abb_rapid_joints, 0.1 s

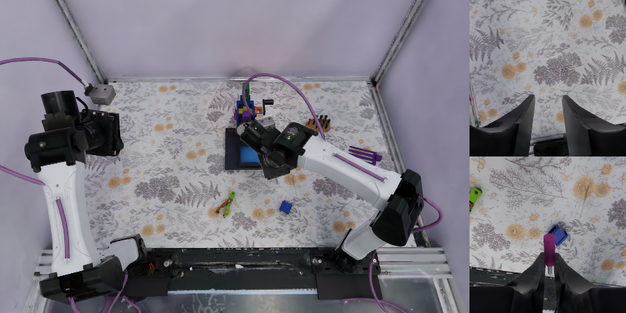R joints 52 89 82 -68 20 31, 217 -93 184, 44 -1 -90, 27 -95 14, 10. L joints 14 63 86 -71 17 17, 239 327 311, 69 -12 -71, -17 -99 1, 30. Camera -192 20 958, 51 0 -86, -1 -100 0
T_ROB_R: MoveAbsJ [52.2,88.6,82.3,-67.7,20.2,31.4], vmax, fine, tool0;
T_ROB_R: g_MoveTo 10.4;
T_ROB_L: MoveAbsJ [13.6,63.1,86.0,-71.1,16.9,16.8], vmax, fine, tool0;
T_ROB_L: g_MoveTo 30.4;

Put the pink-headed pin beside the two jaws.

T_ROB_R: MoveAbsJ [53.9,95.6,89.4,-64.8,14.3,17.6], vmax, fine, tool0;
T_ROB_R: g_MoveTo 0.0;
T_ROB_L: g_MoveTo 30.1;
